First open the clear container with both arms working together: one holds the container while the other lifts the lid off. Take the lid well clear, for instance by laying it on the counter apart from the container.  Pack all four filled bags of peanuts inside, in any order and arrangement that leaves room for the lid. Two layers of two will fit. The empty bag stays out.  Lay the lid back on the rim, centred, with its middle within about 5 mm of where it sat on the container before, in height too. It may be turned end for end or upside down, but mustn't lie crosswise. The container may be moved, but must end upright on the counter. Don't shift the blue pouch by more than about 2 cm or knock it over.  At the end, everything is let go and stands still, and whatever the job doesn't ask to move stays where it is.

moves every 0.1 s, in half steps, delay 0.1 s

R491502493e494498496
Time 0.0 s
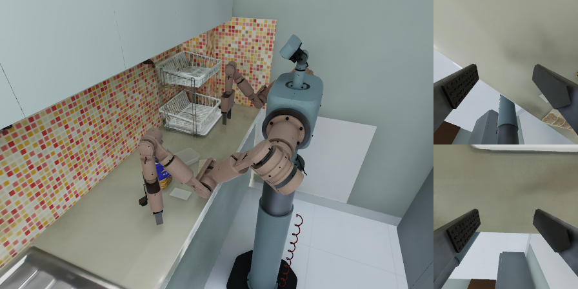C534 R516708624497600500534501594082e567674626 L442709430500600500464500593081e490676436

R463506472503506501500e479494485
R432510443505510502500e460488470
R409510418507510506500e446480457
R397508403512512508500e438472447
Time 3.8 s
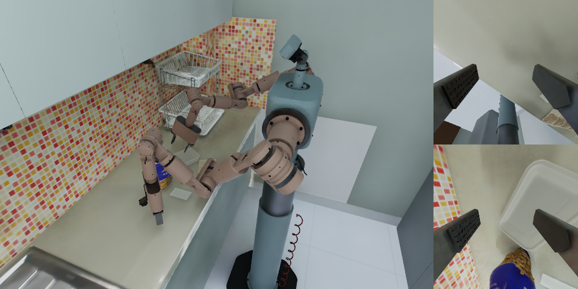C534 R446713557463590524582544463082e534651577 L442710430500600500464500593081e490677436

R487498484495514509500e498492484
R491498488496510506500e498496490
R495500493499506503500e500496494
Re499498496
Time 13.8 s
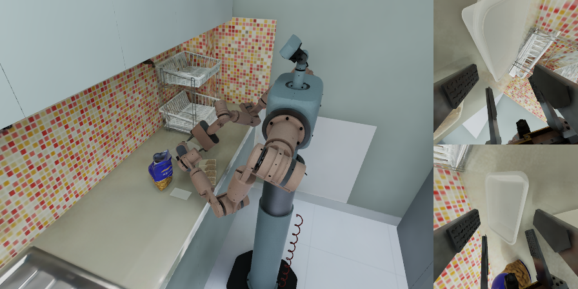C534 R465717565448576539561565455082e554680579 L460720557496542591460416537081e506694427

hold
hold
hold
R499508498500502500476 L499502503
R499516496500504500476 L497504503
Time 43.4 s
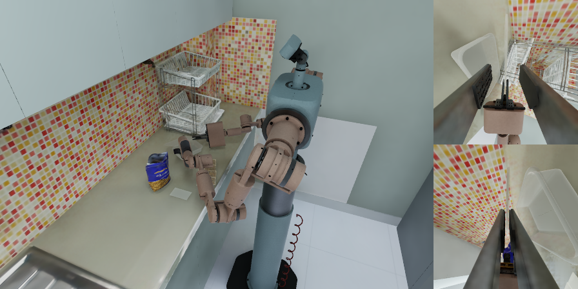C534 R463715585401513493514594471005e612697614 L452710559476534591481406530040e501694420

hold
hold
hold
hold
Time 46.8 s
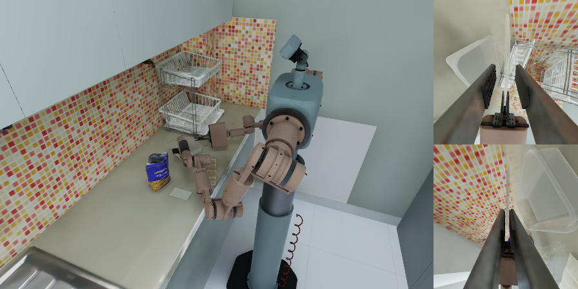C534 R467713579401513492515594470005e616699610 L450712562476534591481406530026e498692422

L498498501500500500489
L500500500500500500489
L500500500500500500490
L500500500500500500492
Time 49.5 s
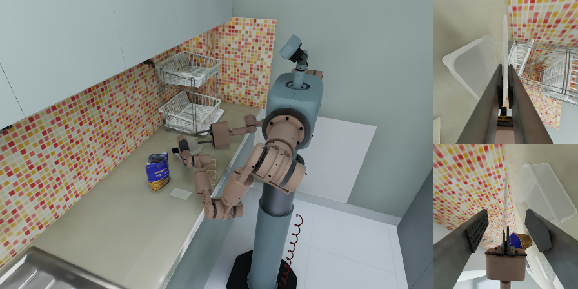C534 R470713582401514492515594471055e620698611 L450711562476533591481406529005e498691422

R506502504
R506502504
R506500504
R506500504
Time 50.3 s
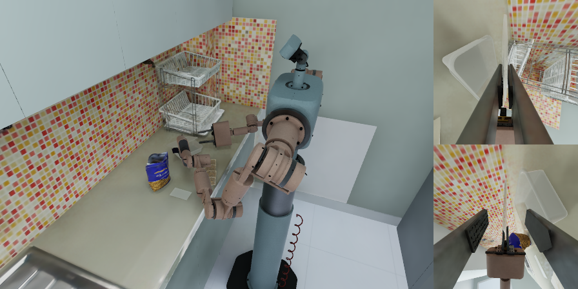C534 R472714584401514492515594471055e622697613 L450711562476533591481406529005e498691422

R503500503
R505502502
R505502502
R503502503
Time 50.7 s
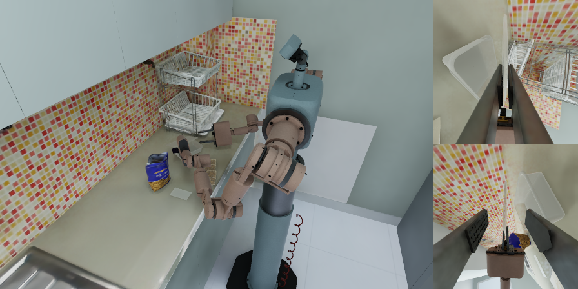C534 R473714584401514492515594471055e623697613 L450711562476533591481406529005e498691422

R504500505
R503500503
Re505504491
hold
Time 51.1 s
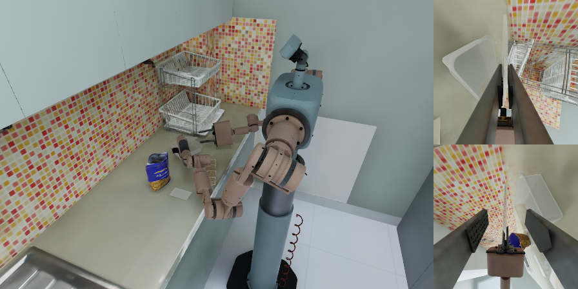C534 R474714585401514492515594471055e623697614 L450711562476533591481406529005e498691422

hold
hold
hold
hold
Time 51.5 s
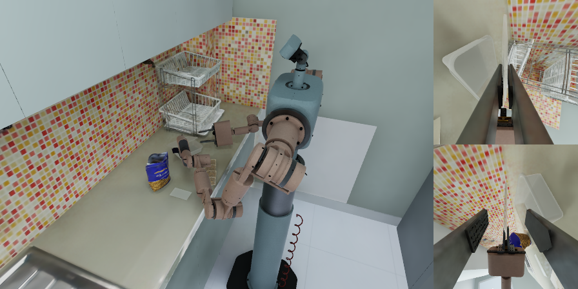C534 R474713585401514492515594470055e624697613 L450711562476533591481406529005e498691422

hold
L499500496499498496500e505502502
L495500487498496490500e514508503
L497500475499494481500e527514504
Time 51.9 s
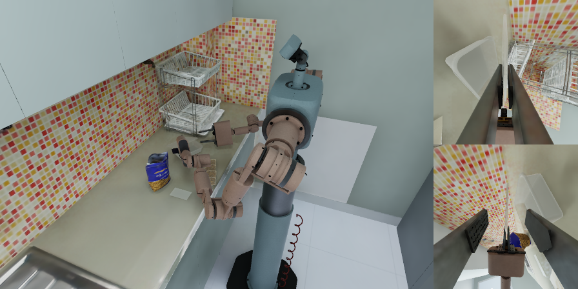C534 R474713585401514492515594471055e624697613 L449711561476534591480407530005e499692422

L503500464500496472500e541520505
L518498454502500467500e552524507
L535492447505504464500e563524507
L553484443509508464500e568524510
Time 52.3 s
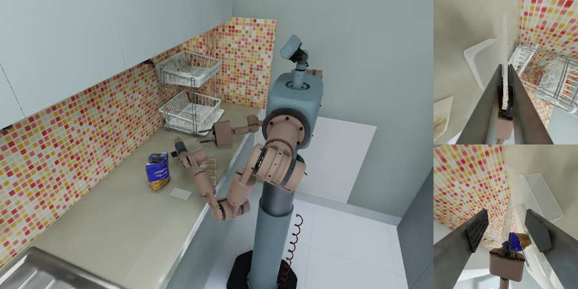C534 R474713585401514492515594471055e624697613 L452711553482539590462412530005e507696423

L564468440515514468500e570520509
L568460439518518476500e568516510
L566452439521516483500e564512509
L557454443520514490500e559510507
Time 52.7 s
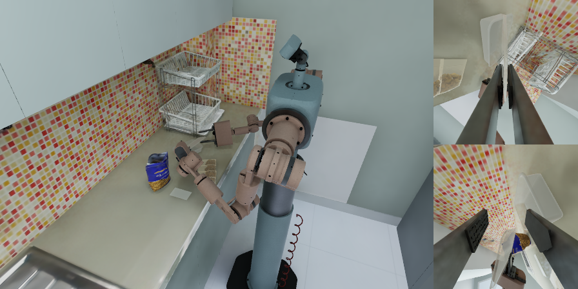C534 R474714585401514492515594471055e624697613 L464704540499531595450418526005e521699425

L546464454516510496500e543506506
L528476472510506498500e527502504
L511492489e510500503
hold
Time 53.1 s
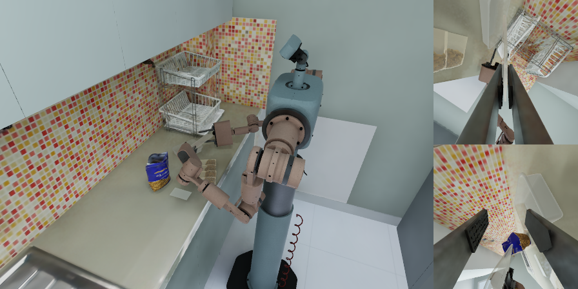C534 R474714585401514492515594471055e624697613 L472697533506522597449417522005e529701426

hold
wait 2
L501502497e498502494
L506506493500506504500e489504483
L512512487500512511500e476506466
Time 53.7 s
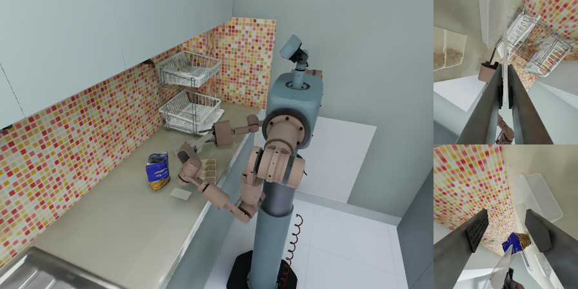C534 R474714585401514492515594471055e624697613 L472697533506521598449417521005e529701426

L514518475500516515500e463508446
L513526463500520517500e452506428
L512532450499522520500e442502413
L510536438499524520500e435494401
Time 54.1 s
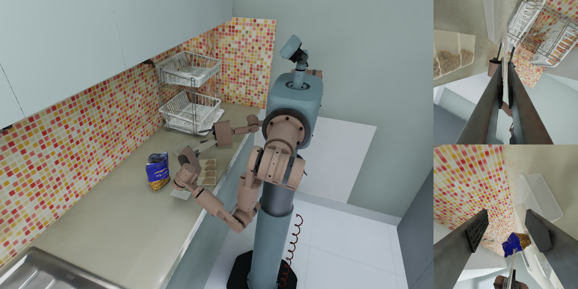C534 R474714585401514492515594471055e624697613 L476701527517522596463411526005e520702413

L507536426498524518500e430484392
L498536413496522517500e428474384
L487534402496518517500e429462380
L476528396497514514500e431448379
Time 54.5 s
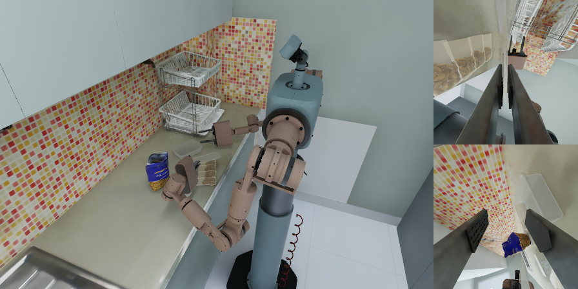C534 R474714585401514492515594471055e624697613 L477707511530525592480407531005e507698392

L467522390496512512500e434436382
L457512386496508510500e440426386
L447502388497502508500e448418391
L440496392497498508500e458416400
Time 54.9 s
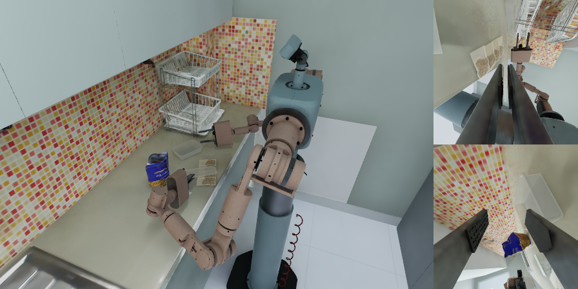C534 R474714585401514492515594471055e624697613 L471710489534528590492406533005e494685369

L439490399497494508500e467416412
L441484410497492508500e476418423
L444484419497492508500e481426436
L450484434496492506500e487438451
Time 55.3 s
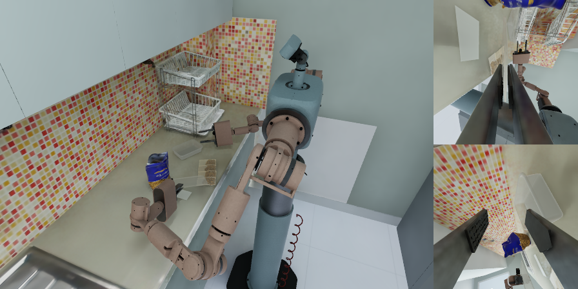C534 R474714585401514492515594471055e624697613 L459707470529531590496406533005e488669352

L462486453497492503500e492454464
L476490473499496503500e496472480
L490498487e499488492
L497500497
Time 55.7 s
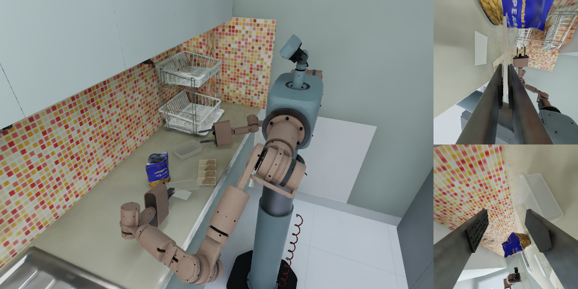C534 R474714585401514492515594471055e624697612 L452705462525533591498406535005e486661346

hold
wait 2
R495498498e497502497
R483498494503498497500e478500504
R465496488507496491500e455496518
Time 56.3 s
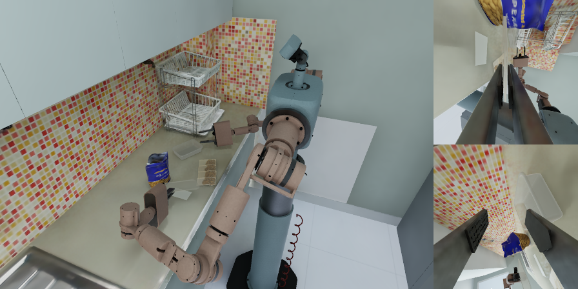C534 R473714585401514492516594471055e622697613 L452705462525533591498406535005e486661346

R451492479515490488500e430488530
R444488466519484484500e412480539
R444488457522480479500e399470544
R452486450528474478500e392458547
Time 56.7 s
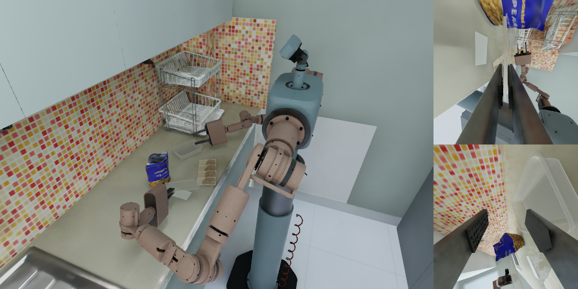C534 R464714579405527486529595484056e608694619 L452705462525533591498406535005e486661346

R466486447534468476500e390446548
R483488451539464474500e390434548
R501488459541462473500e396422547
R518490469544460474500e407416543
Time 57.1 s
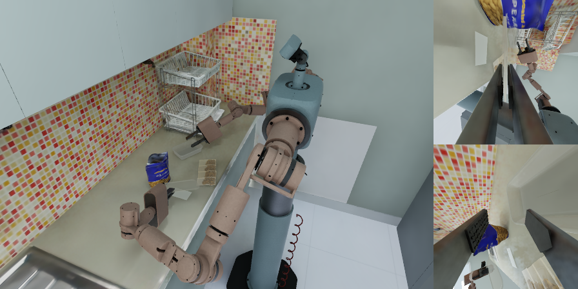C534 R460713568417549474546587518056e587683628 L452705462525533591498406535005e486661346

R528488485542460475500e420416538
R536488499537464479500e435420532
R535488508532470483500e452430525
R530490512525478486500e464446517
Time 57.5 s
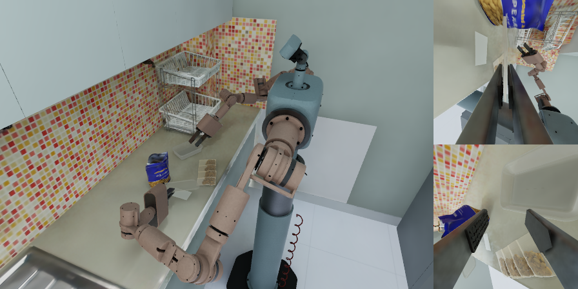C534 R467713565435571471549568555056e573668635 L452705462525533591498406535005e486661346

R516492509514488492500e478466509
R506494504506496498500e491486504
hold
hold
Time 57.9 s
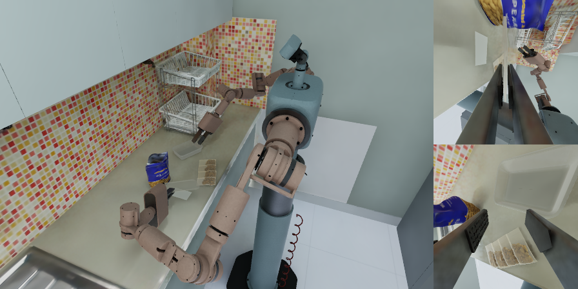C534 R470712567441576473548560564056e568661637 L452705462525533591498406535005e486661346

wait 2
R512516480509490496500e482498488
R542548438533462487500e444492457
R572574405561434480500e406482421
R582568409575420479500e389470400
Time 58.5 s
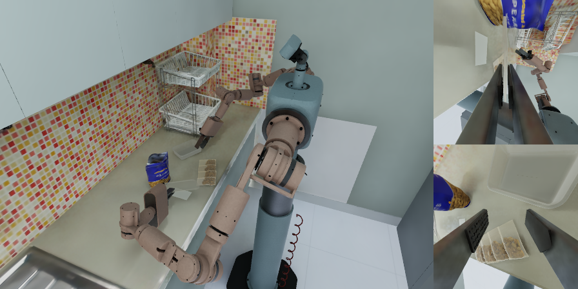C534 R477719559452585477537544582056e562660632 L452705462525533591498406535005e486661346

R572542442573424484500e403462401
R541516473551450493500e438468430
R513502490521480498500e475484469
R501498497504496500500
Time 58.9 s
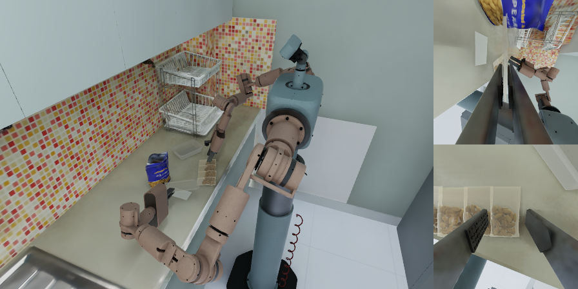C534 R489727549466594498498502600056e545655616 L452705462525533591498406535005e486661346

hold
hold
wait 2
R497506510500502500510
R495512521500506500510
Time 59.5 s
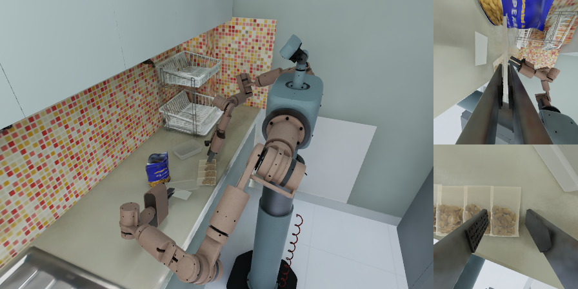C534 R489727549466594498497501600056e545654615 L452705462525533591498406535005e486661346

R495516526500508500500
R497512519
R499516509
R499522503
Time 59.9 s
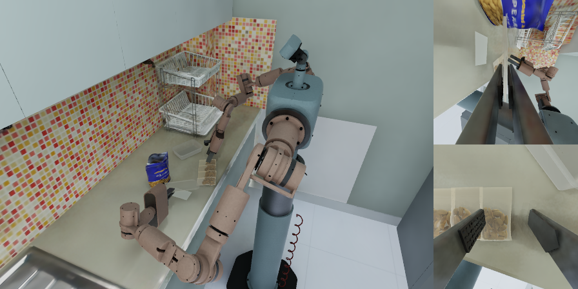C534 R488730554466594500501501600065e546655617 L452705462525533591498406535005e486661346

R499516509
R498506516
R497502520
R497500520
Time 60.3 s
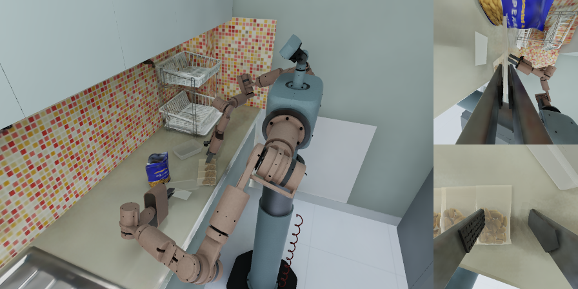C534 R487732555465594500501501600065e548656618 L452705462525533591498406535005e486661346

R499490513
R500480504
R501478497
R502478495
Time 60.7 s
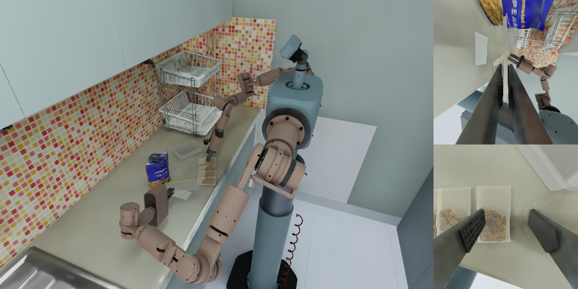C534 R487730558466594500501500600065e548655620 L452705462525533591498406535005e486661346

R504486490
R507492484
R504498490e491490495
R503502490e491492495
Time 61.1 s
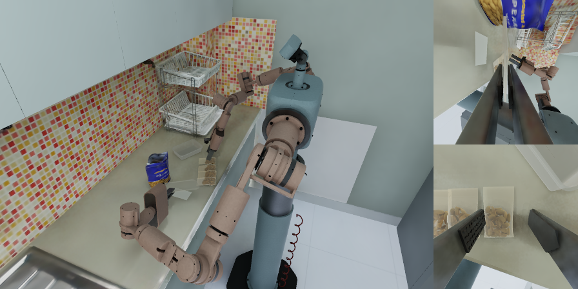C534 R488728556466594500502500600065e547654619 L452705462525533591498406535005e486661346

R504504488
R506504487
R504504490
R502508495
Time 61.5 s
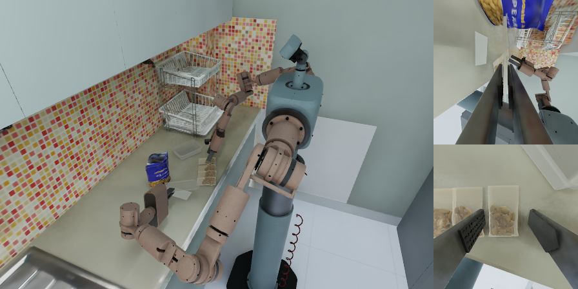C534 R489728554466594500501501600065e546653618 L452705462525533591498406535005e486661346

R501510497
R502510499
R500510500
R500508500
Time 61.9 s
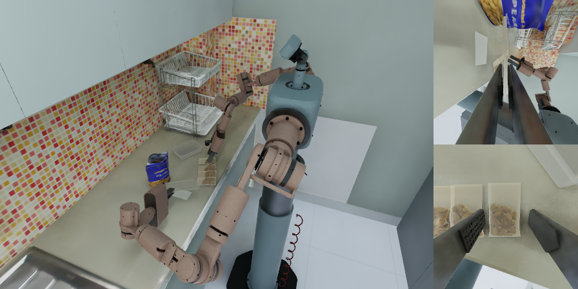C534 R489730554466594500501500600065e546654618 L452705462525533591498406535005e486661346

R500508500
R502508499
R502506499
R500506500e496494500
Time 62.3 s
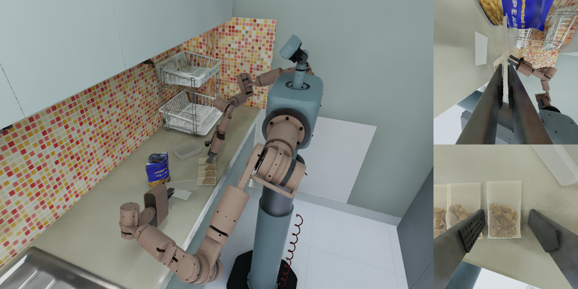C534 R489731554466594500502500600065e546654618 L452705462525533591498406535005e486661346

R500506500e496492500
R500504500
R500504500
R500504500
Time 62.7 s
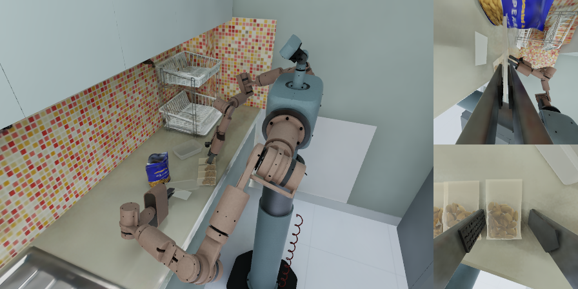C534 R489732554466594500501500600065e546654618 L452705462525533591498406535005e486661346

R502506499
R502506499
R500506500
R499504498
